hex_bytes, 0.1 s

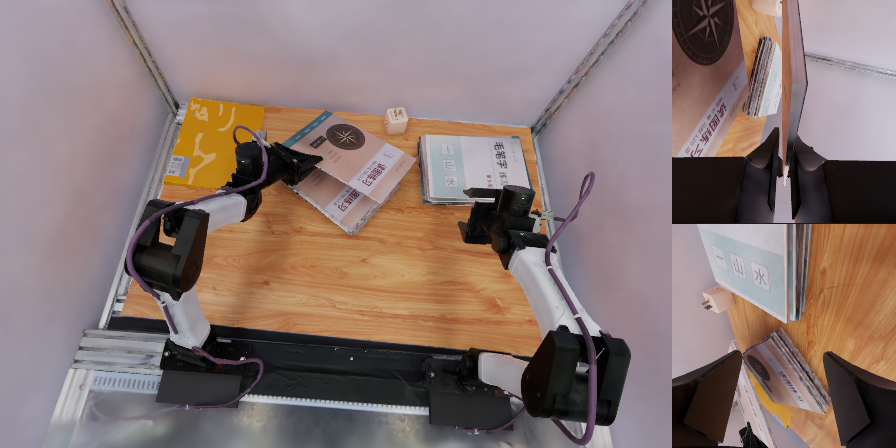R 338 781 397, 10 72 68, -3 69 -72, 77. L -36 762 518, 69 27 68, 14 -96 24, 5. Camera 921, 2 91 41, 100 -2 0

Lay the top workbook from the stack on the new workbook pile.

86B7E28887607E47F70478777D37CF80C7CD800FFF
